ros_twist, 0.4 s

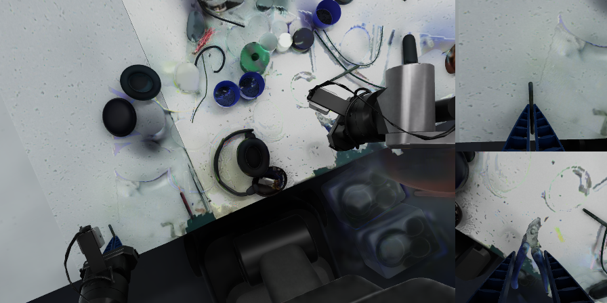R 293 -202 107, -3 2 -100, 65 -76 -3, 41. L 216 385 38, 41 2 -91, 5 -100 0, 5. Camera 357 104 843, -4 -7 -100, -34 -94 7

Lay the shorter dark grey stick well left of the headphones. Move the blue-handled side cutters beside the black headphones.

right_twist: {linear: {x: -0.040, y: 0.139, z: -0.122}, angular: {x: 0.01, y: -0.06, z: 1.59}}
right_gripper: {position: 0.000}
left_twist: {linear: {x: 0.000, y: 0.000, z: 0.000}, angular: {x: 0.00, y: 0.00, z: 0.00}}
left_gripper: {position: 0.000}
